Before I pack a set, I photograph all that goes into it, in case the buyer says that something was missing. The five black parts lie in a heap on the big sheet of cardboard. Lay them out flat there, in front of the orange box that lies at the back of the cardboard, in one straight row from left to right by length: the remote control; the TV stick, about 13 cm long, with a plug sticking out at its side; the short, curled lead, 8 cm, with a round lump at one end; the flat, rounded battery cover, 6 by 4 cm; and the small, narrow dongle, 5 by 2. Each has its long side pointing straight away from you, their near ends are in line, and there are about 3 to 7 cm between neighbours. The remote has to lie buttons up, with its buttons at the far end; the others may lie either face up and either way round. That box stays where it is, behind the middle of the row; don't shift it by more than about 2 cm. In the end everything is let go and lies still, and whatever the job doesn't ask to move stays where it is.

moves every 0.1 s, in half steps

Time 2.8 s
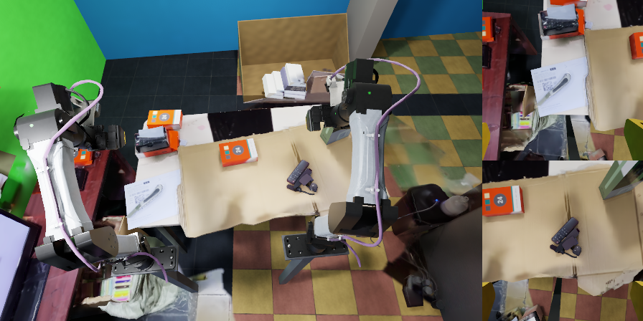C560 R557663375495589546599500510093 L396661359493588547599502511093

R502526502496508499482
R503552506492514499482
R507576509488522498490
R508578515492528499500
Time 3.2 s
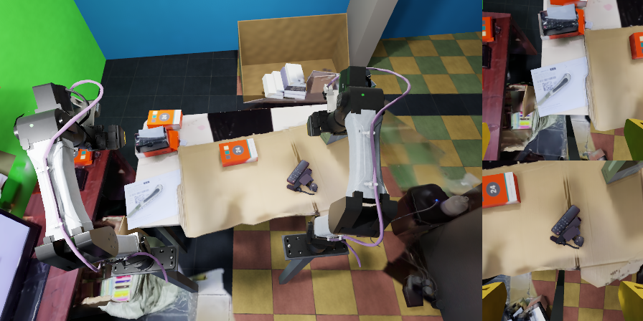C560 R557673374497593537600502505076 L396661359493588547599502511093

R509570519496530497500
R511570522498532498500
R513570524498532498500
R513576526496532497500
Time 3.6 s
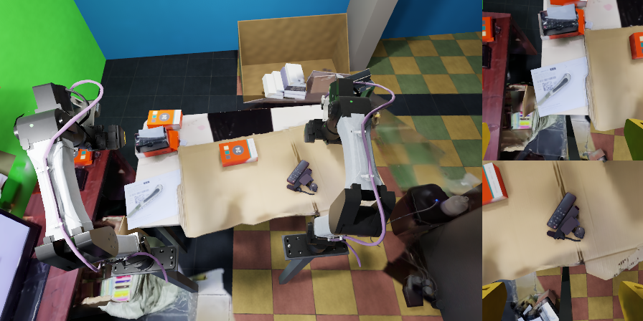C560 R558686375501595531600502492076 L396661359493588547599502511093

R512580528494532497500
R510586528492532499500
R511588526492534499500
R511588524492534499500
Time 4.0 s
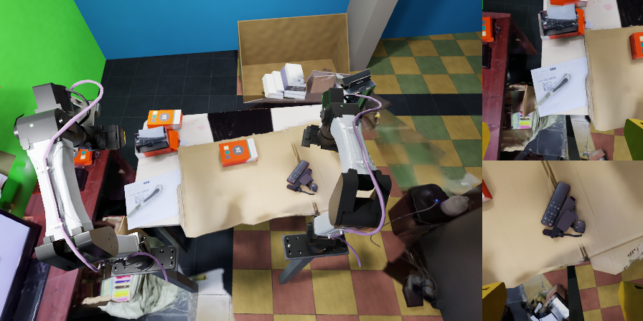C560 R559700377504597523597501477076 L396661359493588547599502511093

R511588524492534499500
R511590524492532501500
R509590521492532501500
R509590519492532501500
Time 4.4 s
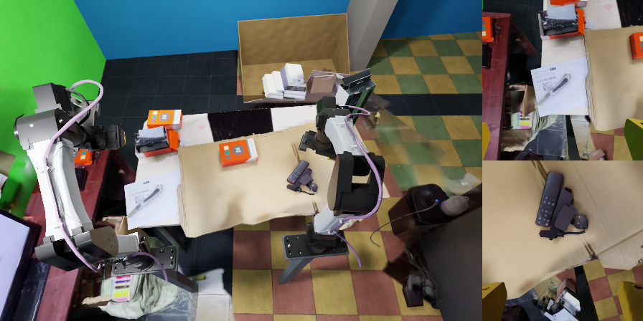C560 R560715379505599515593501464076 L396661359493588547599502511093

R511592520492534503500
R514592518492534503500
R512594516492534503500
R510594513489534505500
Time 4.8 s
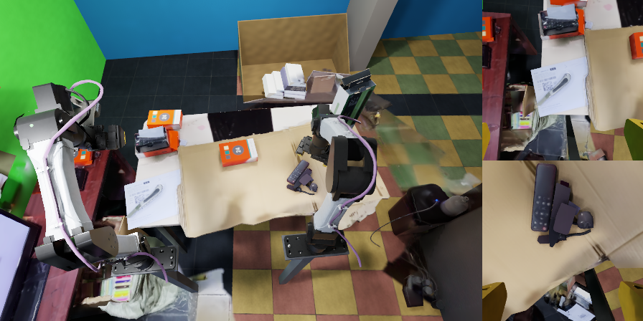C560 R560729381505600508588500452076 L396661359493588547599502511093

R512594514489534507500
R513594512489536507500
R511590510491534509500
R505562507495526507500
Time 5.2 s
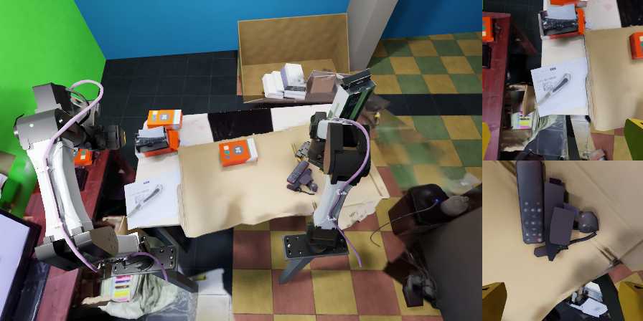C560 R561742383504600502581498441076 L396661359493588547599502511093

R505552505495522507500
R503546504495522507500
R504552501493520507500
R504548501493518507500
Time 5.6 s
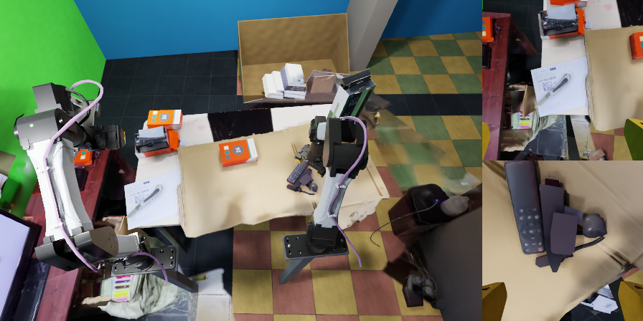C560 R562751384501600499575499434076 L396661359493588547599502511093

R503534504495516505500
R503526506497514504500
R505522507497514504500
R505522507497512504500
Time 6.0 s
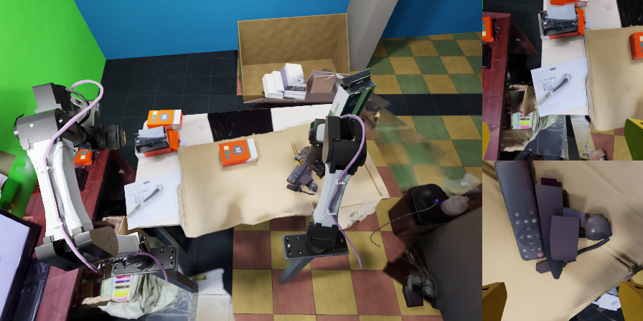C560 R562755384499600498572499431076 L396661359493588547599502511093

R505522505496512503500
R505522505496512503500
R503520504496512503500
R503514504496510503500
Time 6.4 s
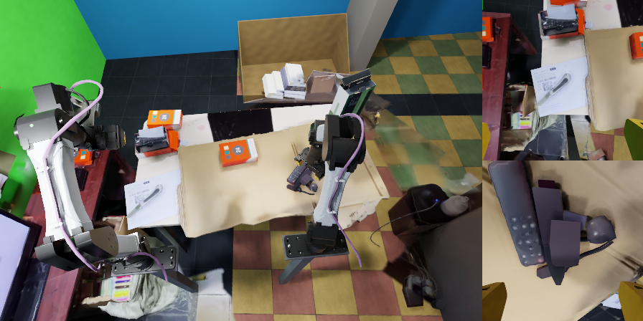C560 R562758385499600497570499429076 L396661359493588547599502511093

R504510503497508504500
R504506503497506504500
R504506499496506503500
R504506499496506501500
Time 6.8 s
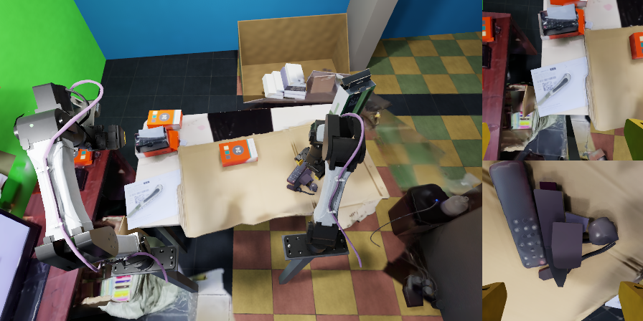C560 R562758386498600498570500428076 L396661359493588547599502511093

R504506499496506501500
R503504494496504501500
R501502494
R501500494
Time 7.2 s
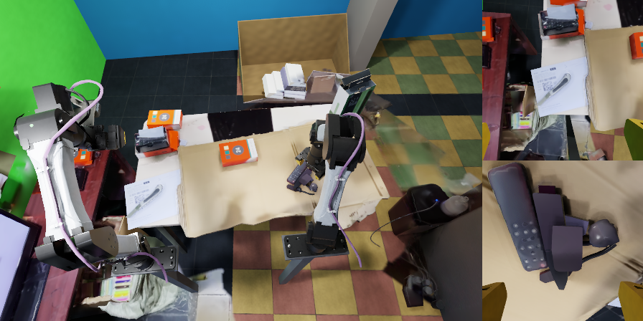C560 R563758386497600498568500427076 L396661359493588547599502511093

R499500494
R499500492
R499500492
R499500492
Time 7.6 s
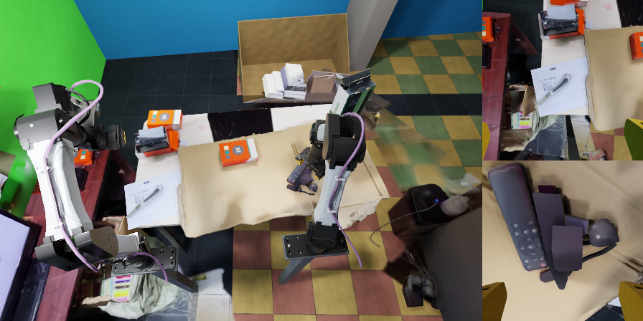C560 R563758386497600497568500427076 L396661359493588547599502511093

R499500494
R499500496
hold
hold
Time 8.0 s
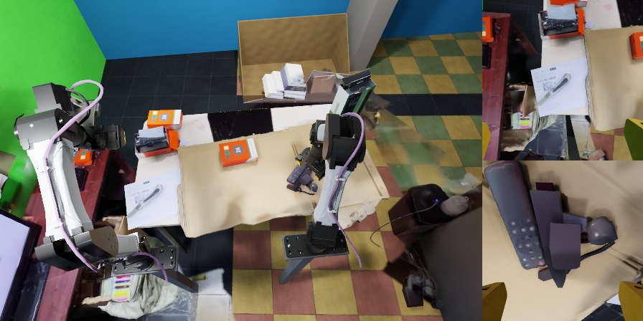C560 R563758385497600496568499427076 L396661359493588547599502511093

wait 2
R499516496
R497532492503500496500
R497542492
R497548494507498495500
R498542502509498495500
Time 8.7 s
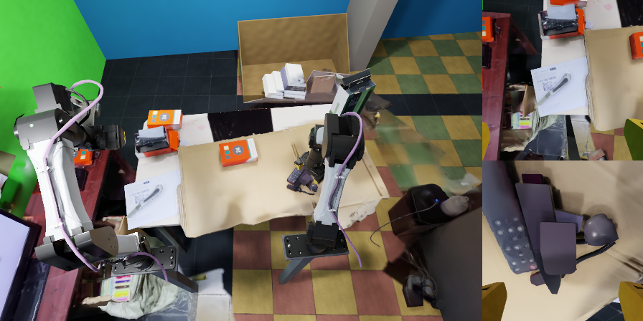C560 R562763383497600494567498426076 L396661359493588547599502511093

R499536508511498493500
R503534510511498493500
R503534510509498495500
R501532506507498495500
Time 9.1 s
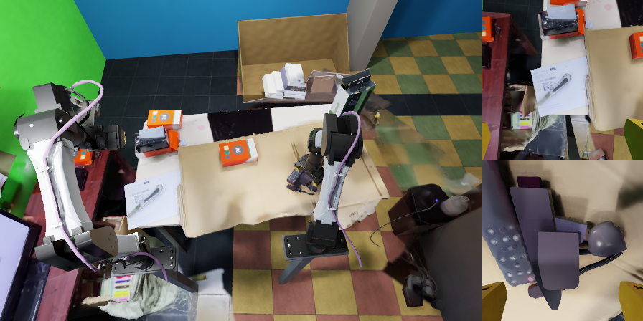C560 R562768383497600496567499426076 L396661359493588547599502511093

R501528506507498495500
R501524506507498495500
R501522506507498495500
R501522504505498495500
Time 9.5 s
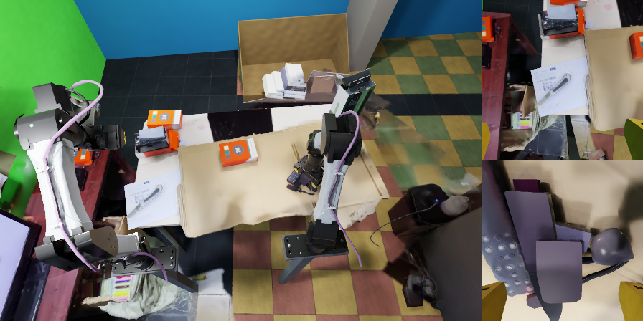C560 R562771383497600497567499426076 L396661359493588547599502511093

R502520502505498495500
R501520504505498495500
R501522504505498495500
R501518504505498495500
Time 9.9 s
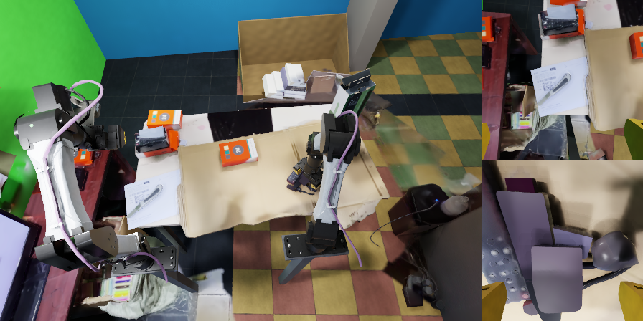C560 R562774383497600496567499426076 L396661359493588547599502511093

R501514506507498495500
R503508508507498495495
R501506508507498495495
R501506504505498495493
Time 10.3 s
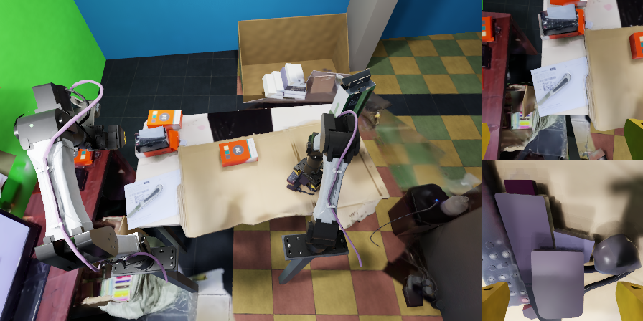C560 R562775383497600497567500426071 L396661359493588547599502511093

R501506504505498495493
R502506502503498494493
R500506500503498496493
R498504500500498498493
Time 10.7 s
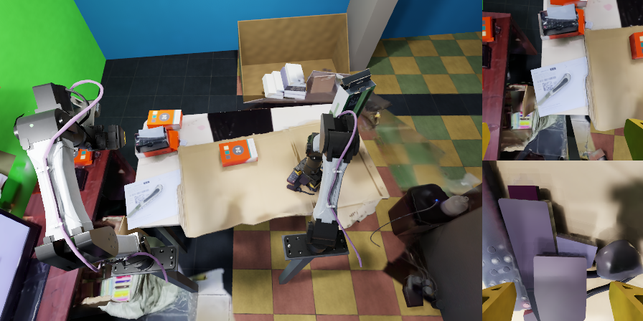C560 R562775384499600499568500426061 L396661359493588547599502511093

R500502498500500498493
R500500498500500500493
R500500500500500500493
R500500500500500500493
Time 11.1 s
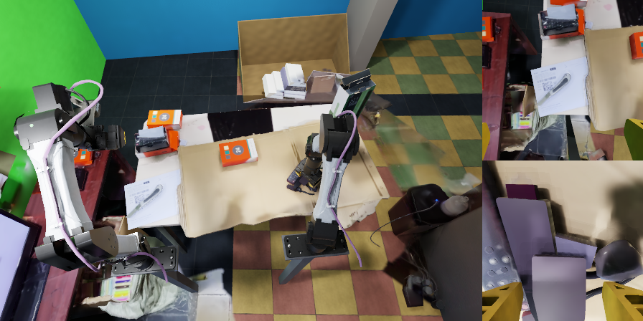C560 R562776384499600499568500426051 L396661359493588547599502511093

R500498500500500500493
R500498500500500500493
R500498500500500500493
R500498500500500500493
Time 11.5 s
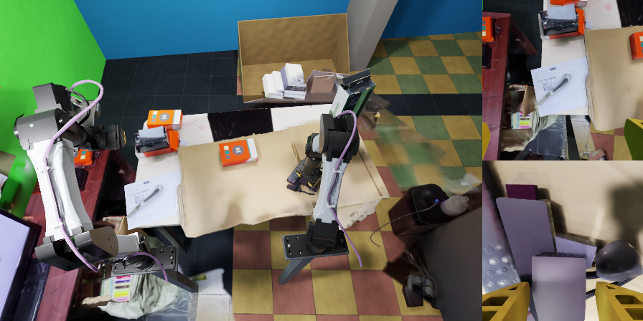C560 R562776384499600499568500426041 L396661359493588547599502511093

R500498500500500500493
R500498500500500500493
R500498500500500500493
R500498500500500500493
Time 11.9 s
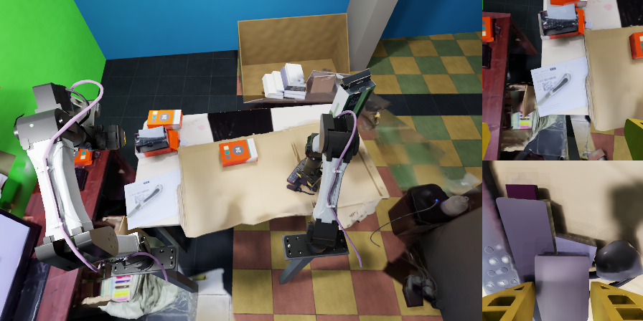C560 R562776384499600499568500426035 L396661359493588547599502511093

R500498500500500500493
R500500500500500500495
R500500500500500500506
R500490500
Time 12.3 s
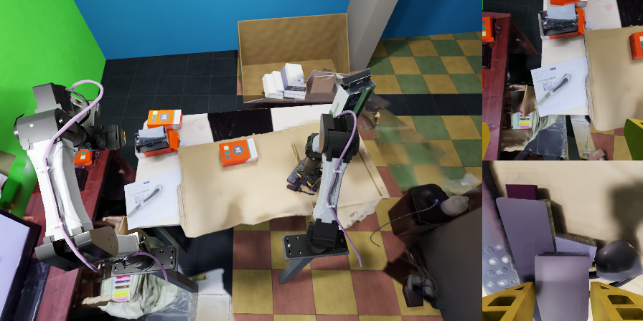C560 R562776384499600499568499426035 L396661359493588547599502511093

R500480500
R500468500
R500456500
R500442500
R499434504
R500448502
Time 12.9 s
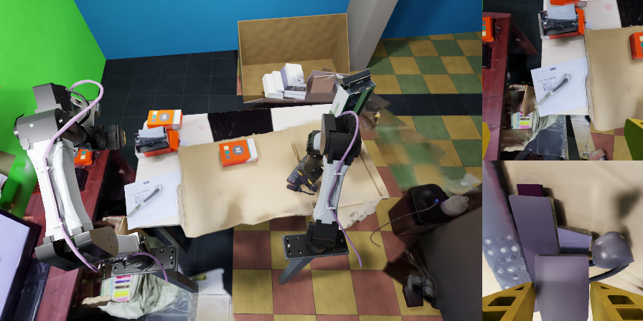C560 R562771384500600499568500426035 L396661359493588547599502511093

R500464498
R499478496
R499480496
R500480500
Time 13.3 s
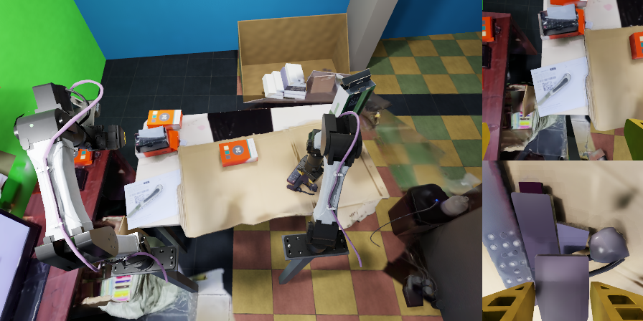C560 R562769384499600499568499426035 L396661359493588547599502511093

R500480500
R500482502
R499486504
R500492502
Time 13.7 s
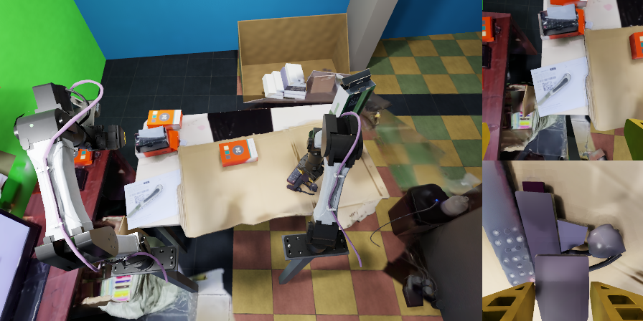C560 R562767384499600499568499426035 L396661359493588547599502511093

hold
hold
hold
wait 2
R480502495502488500500
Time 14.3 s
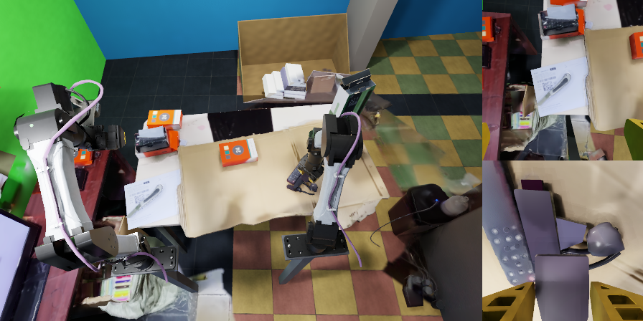C560 R562767383499600498568499427035 L396661359493588547599502511093

R459504490502476498500
R438506483502462498500
R427508486506454499500
R428508492510452499500
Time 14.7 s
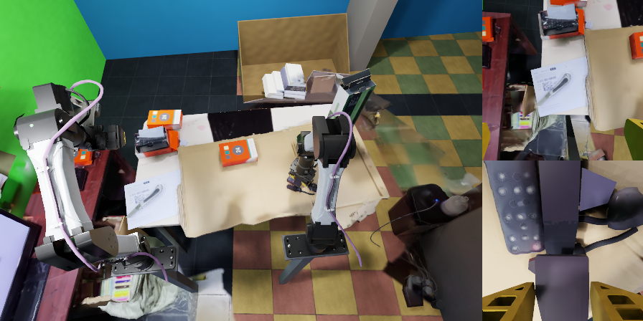C560 R552767378500600495580497439035 L396661359493588547599502511093

R432508495512450500500
R432506499514450500500
R430508499514450500500
R427508500514450500500
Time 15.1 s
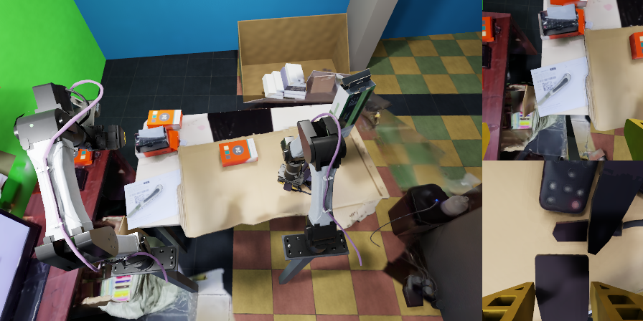C560 R540768374502600497592498461035 L396661359493588547599502511093

R427508500514450500500
R428510498514450502500
R428510496512450502500
R434522499512452504500
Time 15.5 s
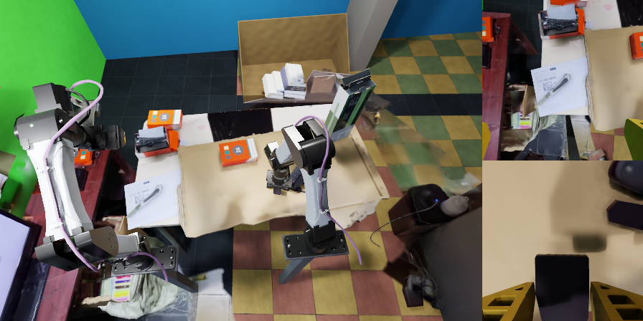C560 R530769370502600500598498483035 L396661359493588547599502511093

R443530502512456504500
R461534505510466503500
R480546501506476501500
R492554497502482498500
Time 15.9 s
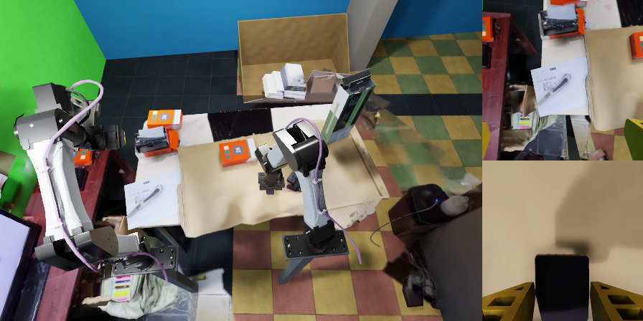C560 R522771371500600505600500501035 L396661359493588547599502511093

R499552496500486498500
R498548498500490500500
R498542502502492500500
R497538504502492500500
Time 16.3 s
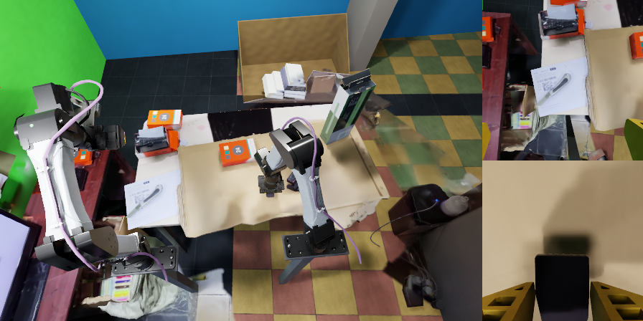C560 R522774370501600504600499503035 L396661359493588547599502511093

R497536504502494500500
R497538504502494500500
R497538504502494502500
R497538504502494502500
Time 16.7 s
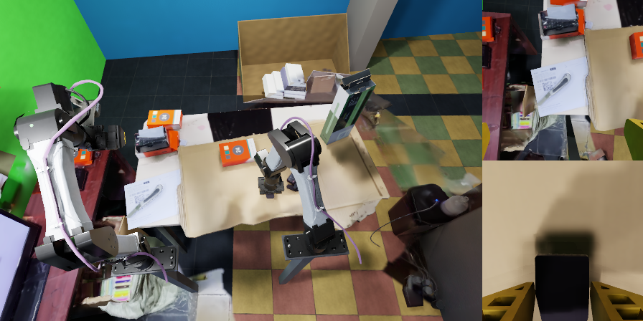C560 R522777369501600504600499504035 L396661359493588547599502511093

R497534506502494502500
R497532506502494502500
R497530506
R497526506
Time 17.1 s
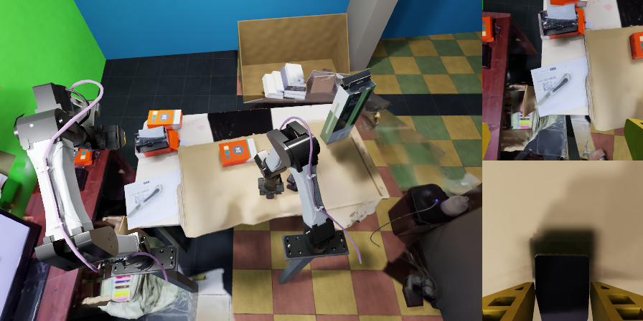C560 R522778369501600504600499505035 L396661359493588547599502511093

R497524506
R497524506
R497524506
R497520506
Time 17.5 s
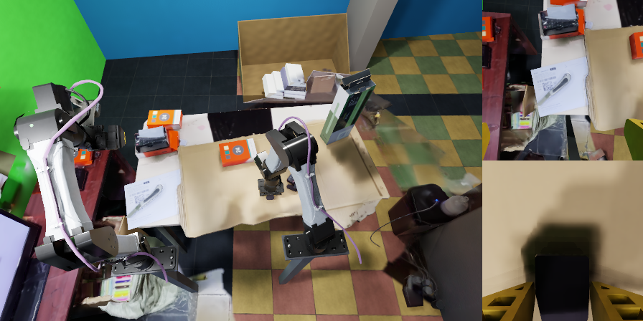C560 R522781369501600504600499506035 L396661359493588547599502511093

R497510508
R495502509
R495500507
hold
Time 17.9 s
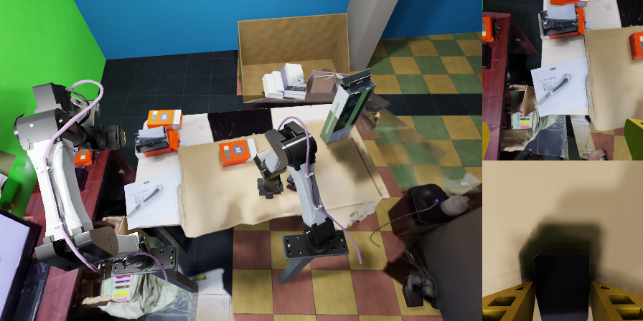C560 R521781370500600506600500507035 L396661359493588547599502511093

R501502496
R501502494
R501502494
R501500496
R501500496
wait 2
R500500498500502500528
R500500498500502500528
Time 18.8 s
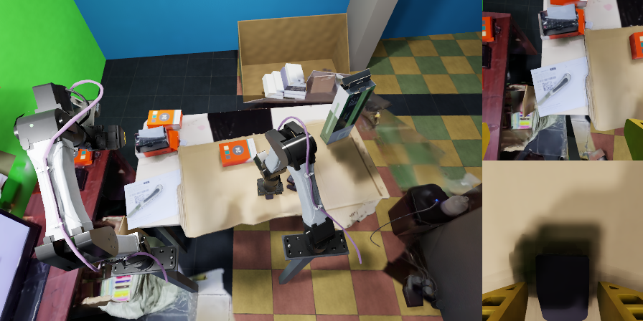C560 R521781370500600506600500507053 L396661359493588547599502511093

R500500498500502500517
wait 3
R502494498
R503486496
R503474496
R503462494
R503444494
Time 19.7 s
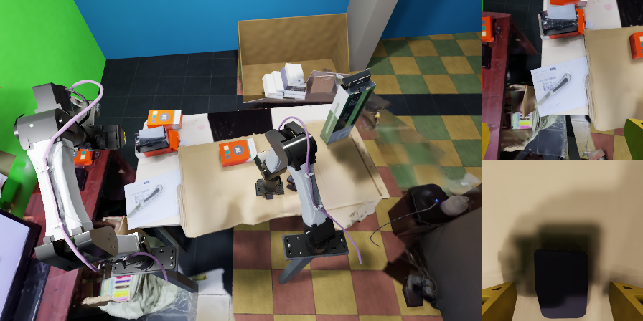C560 R522780370500600505600499507061 L396661359493588547599502511093

R500428498
R508414503500510500500
R518410500496518499500
R544418502492532497500
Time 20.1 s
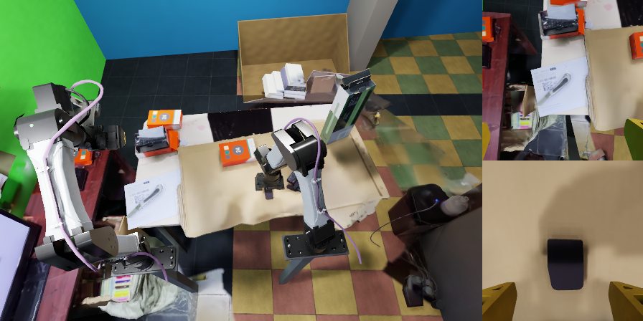C560 R521770372499600507600501504061 L396661359493588547599502511093

R568428507490542497500
R585448515490548497500
R588458524492548499500
R558466520496534499500
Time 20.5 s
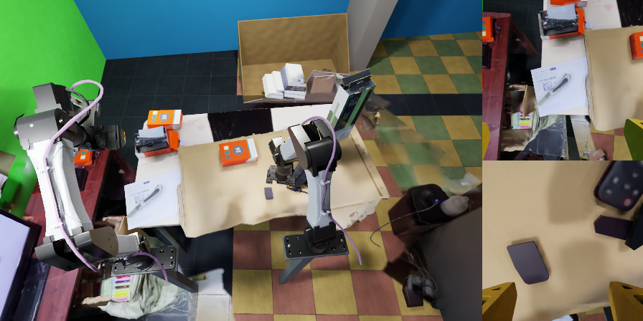C560 R532765374501600503598499483061 L396661359493588547599502511093

R555468526498532502500
R561468528498536502500
R545470526500528502500
R559472528498534500500
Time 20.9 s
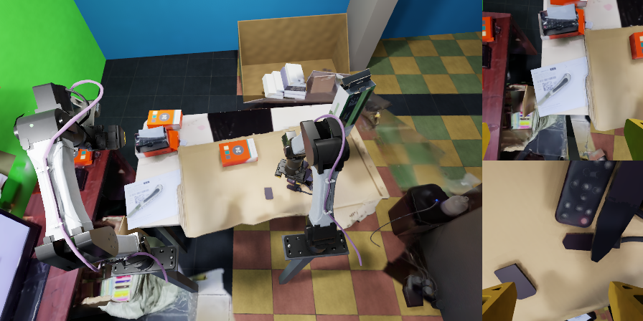C560 R543763379500600502593500463062 L396661359493588547599502511093

R558478522496532499500
R550480519496528499500
R550484515494528499500
R544490504492524501500
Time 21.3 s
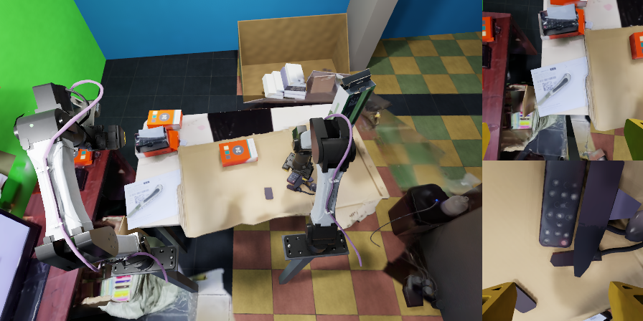C560 R550761384500600503587501451062 L396661359493588547599502511093

R540494501492522501500
R536496499492522501500
R527496496492516501500
R521494497492514501500
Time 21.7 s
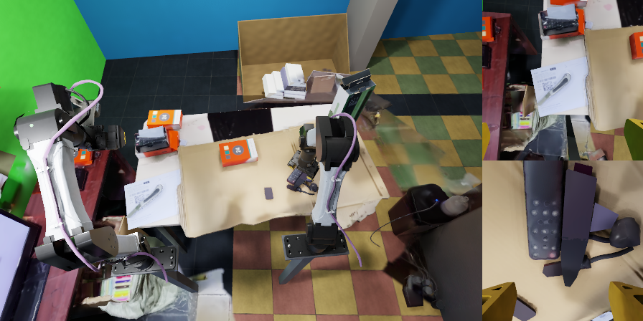C560 R555761385500600502582501443062 L396661359493588547599502511093

R518494498492512501500
R520496499492512501500
R523496497492512501500
R523496495492512501500
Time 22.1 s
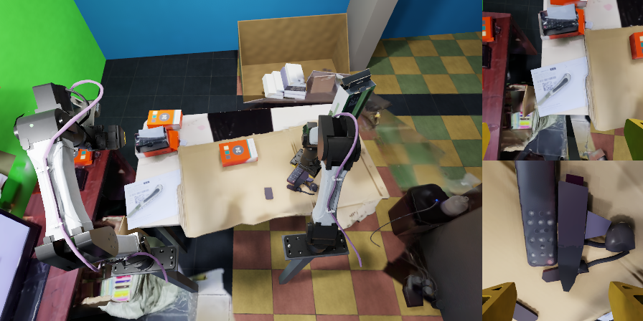C560 R558761387500600502579501439062 L396661359493588547599502511093

R517496494492510501500
R511496493494508501500
R505496491494506501500
R505496491494504501500
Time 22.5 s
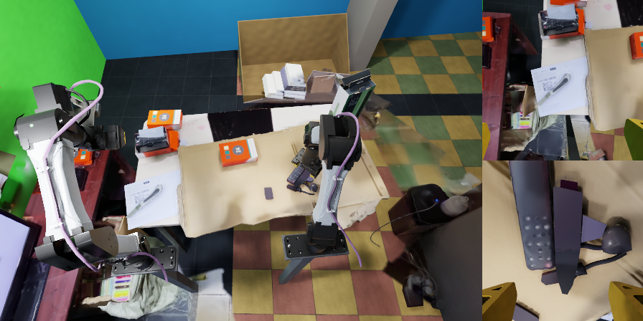C560 R559761387500600502578501437062 L396661359493588547599502511093

R505496491494504501500
R505496491494504501500
R505496493494504499500
R503498494
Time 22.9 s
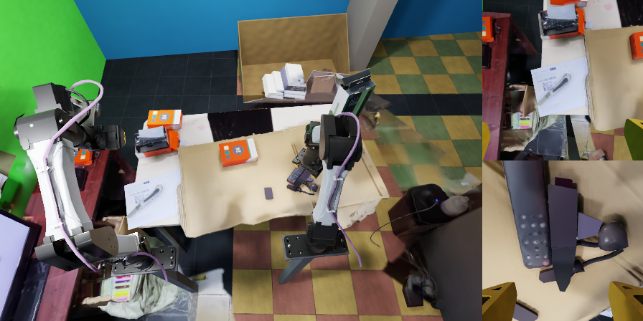C560 R559760386500600500577500436062 L396661359493588547599502511093

hold
hold
hold
hold
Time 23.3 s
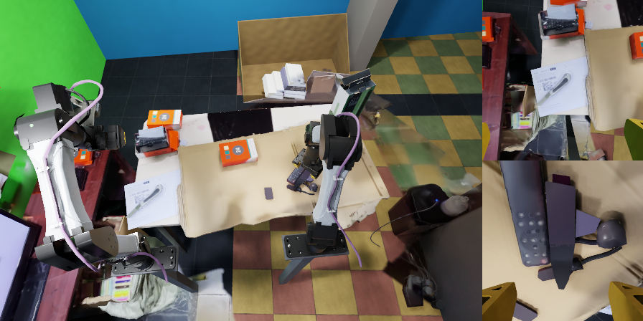C560 R559760386500600498576499435062 L396661359493588547599502511093

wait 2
R496516497
R493532491502498500500
R491544491
R489548490504496501500
R491544495504496501500
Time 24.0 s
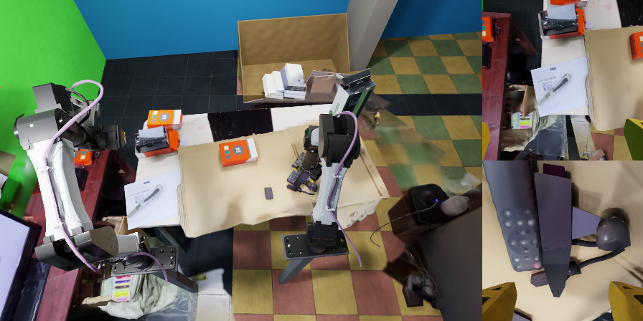C560 R559765384499600496576498435062 L396661359493588547599502511093

R492538501506496499500
R493534505508496499500
R494534503508496499500
R494532501506496499500
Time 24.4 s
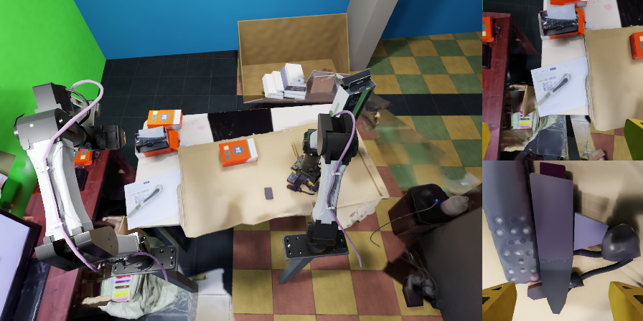C560 R559771384499600497576498435062 L396661359493588547599502511093

R494530501504496501500
R494524501504496501500
R494520503506496499500
R493518507508496499500
